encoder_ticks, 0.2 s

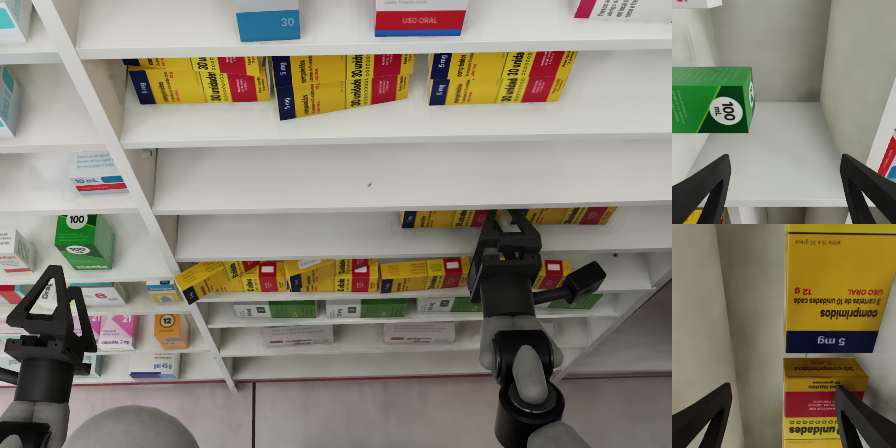R joints 30 23 -23 -101 99 -23 -24, 412 -132 -89, 100 -1 -9, -9 0 -100, 67. L joints 40 38 16 -92 112 20 -42, 340 369 -89, 100 -9 1, -1 1 100, 70. Camera 16 70 810, 40 -1 -92, -3 -100 0
2392,2310,1784,904,3175,1788,1770,67,2503,2481,2230,1003,3325,2276,1569,70

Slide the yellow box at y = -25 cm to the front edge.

2389,2311,1784,905,3179,1792,1776,68,2503,2484,2233,1003,3326,2277,1573,69
